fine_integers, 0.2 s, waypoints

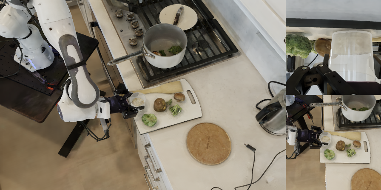R 649 -99 52, 66 67 -34, -71 70 0, 65. Camera 899 -623 1083, -21 47 -86, 91 41 0
64860,-9917,5171,-7548,18071,5295,6513

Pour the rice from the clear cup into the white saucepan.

64844,-9889,9649,-7550,18071,5294,6474
